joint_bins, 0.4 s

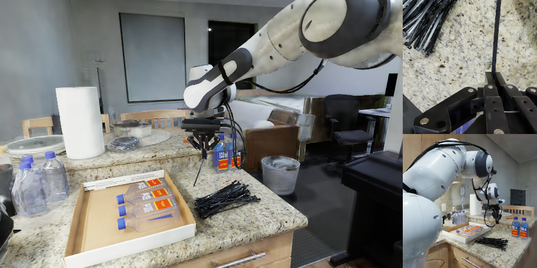R joints -4 40 13 -79 -17 125 52, 757 51 133, 12 -8 -99, 59 81 1, 6. Camera 10 431 438, 87 -43 -25, -44 -90 -1

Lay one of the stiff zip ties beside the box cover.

136 138 131 136 109 158 97 0
